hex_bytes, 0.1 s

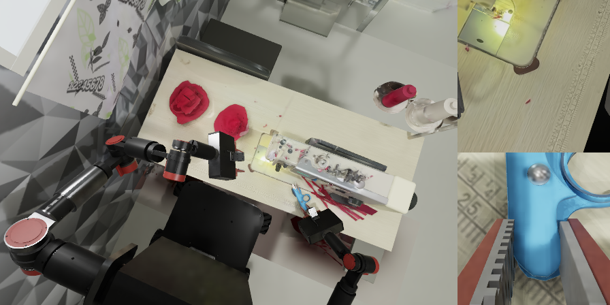R 329 1028 -108, -19 86 47, 92 0 38, 17. L 41 828 76, 54 84 -7, 4 -10 -99, 58. Camera 1044, 0 99 13, 100 0 0

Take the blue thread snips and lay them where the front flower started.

800800800800800800FFF7C58CB8177907E89332DA
